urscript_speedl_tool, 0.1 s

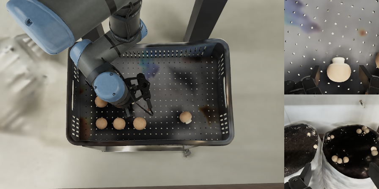R 298 520 1004, -4 54 84, 100 1 4, 88. L -65 1211 205, 12 99 4, 30 0 -95, 64. Camera 1892, -1 98 19, 100 1 0

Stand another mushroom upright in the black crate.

speedl(in_tool([0.000, 0.000, 0.000, 0.00, 0.00, 0.00]), a=5) # right
rq_move(0) # right
speedl(in_tool([-0.007, 0.000, 0.025, 0.00, 0.06, 0.00]), a=5) # left
rq_move(69) # left
